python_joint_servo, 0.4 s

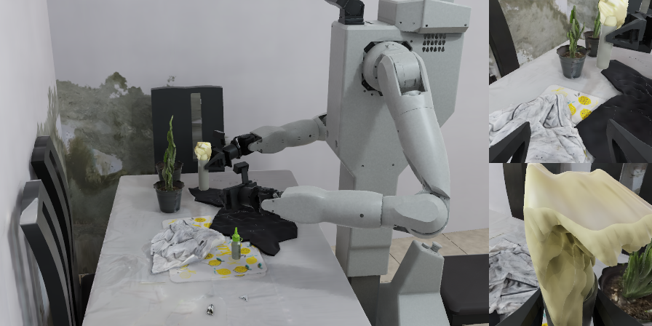R joints 5 -36 19 107 -31 -9 8, 575 -155 195, 82 55 -18, 55 -83 0, 39. L joints -8 40 -13 -109 29 8 37, 506 145 209, 51 -84 -20, -85 -52 0, 64. Camera 619 1800 914, -9 -93 -34, -100 10 0
right.servo_j([0.080, -0.635, 0.334, 1.874, -0.537, -0.157, 0.144])
right.gripper.move(0.039)
left.servo_j([-0.132, 0.699, -0.234, -1.899, 0.508, 0.143, 0.648])
left.gripper.move(0.064)

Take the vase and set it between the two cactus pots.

right.servo_j([0.158, -0.598, 0.258, 1.880, -0.529, -0.149, -0.022])
right.gripper.move(0.000)
left.servo_j([-0.321, 0.732, -0.111, -2.026, 0.524, 0.212, 0.500])
left.gripper.move(0.065)
